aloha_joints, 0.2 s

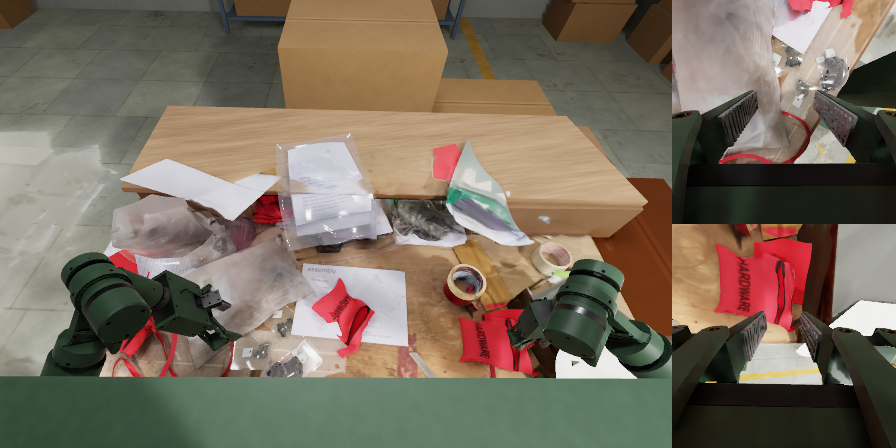R joints 110 -69 43 117 22 -123 -132, 315 -431 127, 2 -23 -97, 6 -97 23, 42. L joints -81 -94 134 -135 4 115 22, 353 231 143, 14 -26 -96, -88 -47 0, 68. Torso joints 319. Base. Head 0 54. Camera 115 0 849, 58 0 -81, 0 -100 1
[-1.413, -1.648, 2.341, -2.351, 0.074, 2.006, 0.386, 0.80, 1.919, -1.199, 0.752, 2.045, 0.378, -2.148, -2.296, 0.49, 0.319, 0.000, 0.000, 0.000, 0.000, 0.948]

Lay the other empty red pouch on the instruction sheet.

[-1.413, -1.648, 2.341, -2.351, 0.074, 2.006, 0.386, 0.82, 1.874, -1.191, 0.747, 2.035, 0.335, -2.111, -2.318, 0.51, 0.319, 0.000, 0.000, -0.001, 0.000, 0.947]
